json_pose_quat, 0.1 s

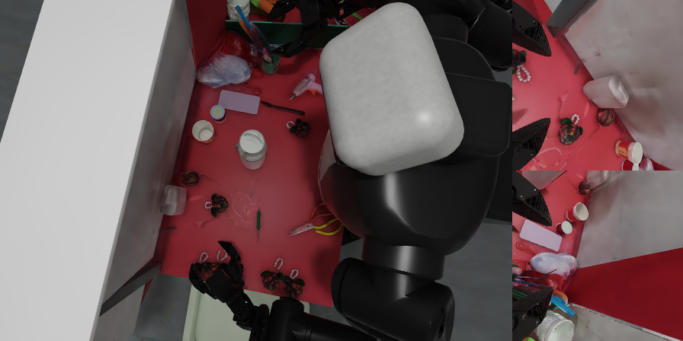R 272 -329 270, 78 24 -57, 30 -96 0, 92. L 347 294 120, 65 -42 -63, -63 -76 -14, 92. Camera 215 131 996, 3 -12 -99, -98 -18 0
{"right": {"position": [0.272, -0.329, 0.270], "rotation": [0.068, -0.877, -0.133, -0.457], "gripper": 0.092}, "left": {"position": [0.347, 0.294, 0.120], "rotation": [0.083, 0.840, -0.334, 0.420], "gripper": 0.092}}

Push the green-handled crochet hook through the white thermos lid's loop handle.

{"left": {"position": [0.299, 0.273, 0.096], "rotation": [0.119, 0.807, -0.448, 0.366]}}
